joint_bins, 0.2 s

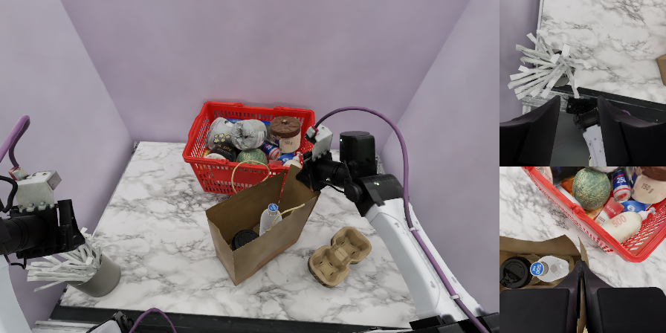R joints 13 84 86 -35 -25 -12, 387 -145 296, 64 58 -50, 65 -76 -6, 2. L joints 36 63 97 -90 15 19, 160 382 320, 57 10 -81, 21 -98 3, 50. Camera -42 -24 833, 64 3 -76, 5 -100 1

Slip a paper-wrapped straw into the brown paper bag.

128 128 128 128 128 128 0 157 125 121 131 131 133 147
